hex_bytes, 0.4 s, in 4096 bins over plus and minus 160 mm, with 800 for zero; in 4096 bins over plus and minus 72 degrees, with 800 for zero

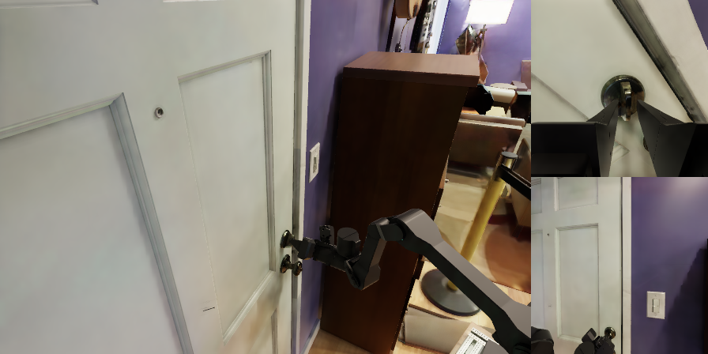R 71 679 739, -81 6 58, 47 64 60, 21. Camera 609, -2 50 86, 100 4 0

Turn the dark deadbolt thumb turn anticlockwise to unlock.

7F17F480580480C692F55
